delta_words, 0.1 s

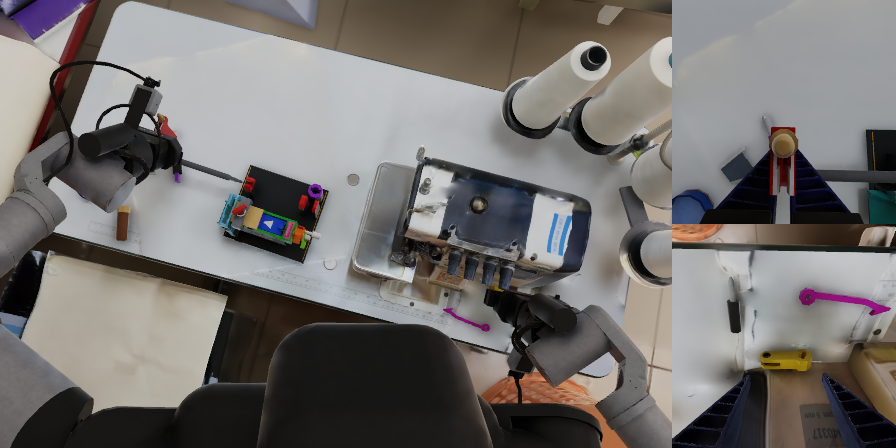R 333 1111 63, -3 97 22, -98 -7 21, 73. L -314 1051 358, 18 84 51, 95 -1 -32, 12. Camera 1159, 0 98 18, 100 0 0

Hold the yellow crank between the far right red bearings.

R right 2 down 1 tipaway 0 open 1 L tipaway 0 close 12
